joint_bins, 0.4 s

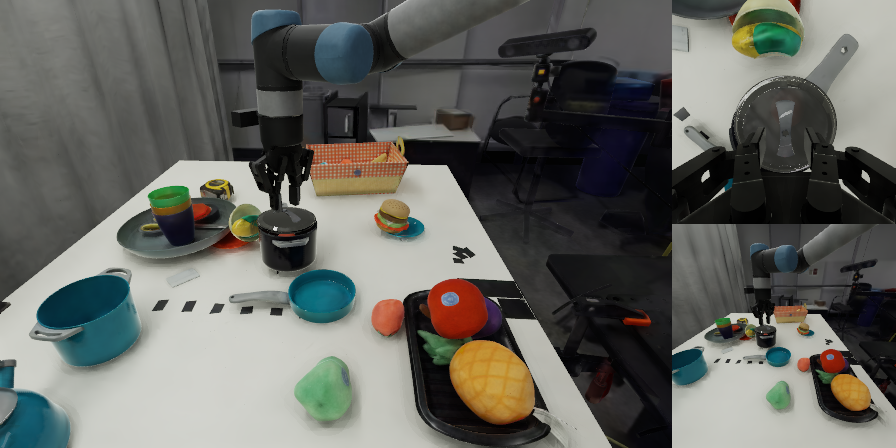R joints -213 -52 77 -113 -87 4, 675 -267 133, 1 7 -100, -61 -79 -6, 36. Camera 547 338 427, 5 -87 -50, -100 -6 0

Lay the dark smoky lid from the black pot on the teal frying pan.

128 129 131 123 129 127 107
